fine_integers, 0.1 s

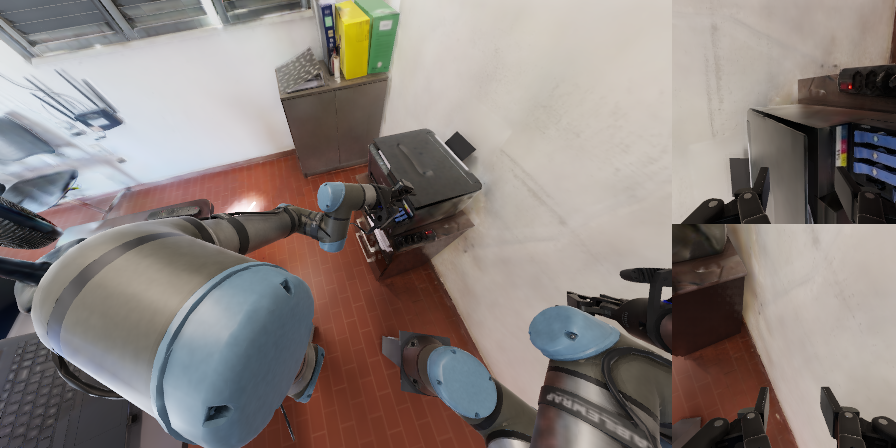R 195 -542 160, 42 -26 -87, -5 -96 27, 50. L 476 -166 113, 38 -78 -50, -22 46 -86, 60. Camera 75 -6 651, 46 11 -88, 12 -99 -6
19474,-54197,15962,27937,185,6329,5004,47597,-16563,11309,-5633,24827,-14227,5975

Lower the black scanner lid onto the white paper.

19476,-54200,15987,27935,187,6307,5036,46779,-12165,14439,-5608,24807,-14241,5955
